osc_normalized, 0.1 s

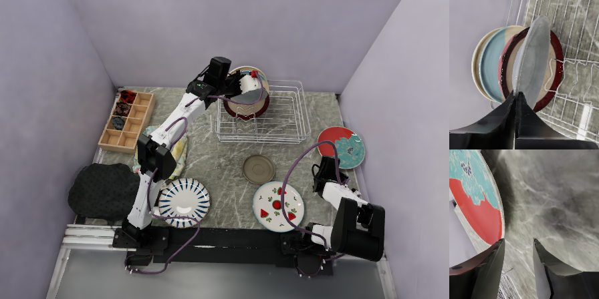R 288 -420 45, 42 -59 -69, -58 40 -70, 35. L 528 -45 268, 51 -72 -47, -81 -23 -53, 4. Camera -126 11 985, 47 0 -88, 3 -100 2

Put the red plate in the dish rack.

[0.002, -0.003, 0.006, -0.005, -0.004, -0.003, 0.17, 0.000, 0.000, 0.005, 0.000, 0.000, 0.000, 1.00]
